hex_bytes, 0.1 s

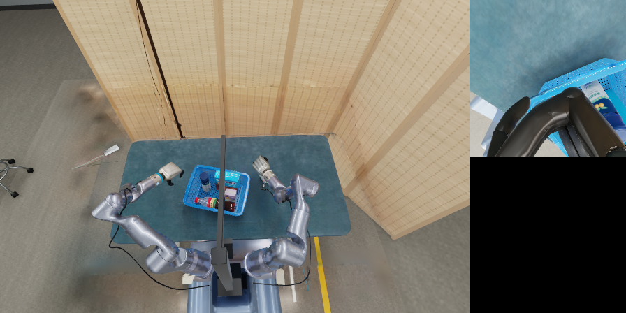R 155 1226 708, 12 98 14, -70 -2 71, 70, tips -38 82 122, -50 140 130, -45 78 79, -57 79 65, -69 78 50. L -342 1191 614, 20 97 -16, 63 0 77, 48, tips 16 89 122, 34 130 138, 36 77 86, 48 79 70, 62 79 57. Camera 1380, -1 84 54, 100 1 0

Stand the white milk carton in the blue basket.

7CE7FA82381480D8273C8800800800800800800800800800800800800800800800800800800800800800734800800800800800800800800800800800800800800800
